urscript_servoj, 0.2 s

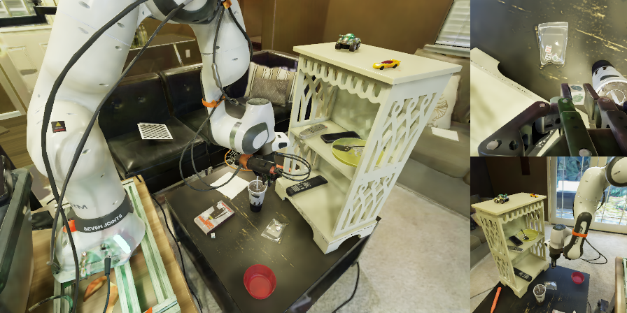R joints 5 33 -5 -135 -19 177 -5, 524 15 303, 15 -5 -99, -40 91 -11, 16. Camera 83 -496 912, 41 70 -59, 86 -51 -2
servoj([0.0816, 0.5785, -0.0900, -2.3488, -0.3242, 3.0845, -0.0829])
rq_move(208)

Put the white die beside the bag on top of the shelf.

servoj([0.1430, 0.2810, -0.1382, -2.4308, -0.3078, 2.8558, 0.0146])
rq_move(254)
